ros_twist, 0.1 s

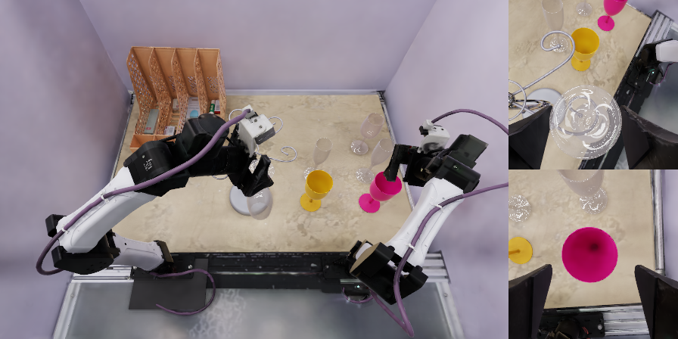R 221 -417 238, 66 -2 -75, -12 -99 -8, 88. L 152 -5 389, 35 -80 -49, -87 -47 14, 69. Camera -161 11 951, 49 0 -87, 0 -100 0

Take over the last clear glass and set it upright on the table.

right_twist: {linear: {x: 0.117, y: 0.079, z: 0.123}, angular: {x: 0.93, y: -0.41, z: -0.25}}
right_gripper: {position: 0.089}
left_twist: {linear: {x: 0.034, y: 0.015, z: -0.001}, angular: {x: 0.00, y: 0.00, z: 0.00}}
left_gripper: {position: 0.028}
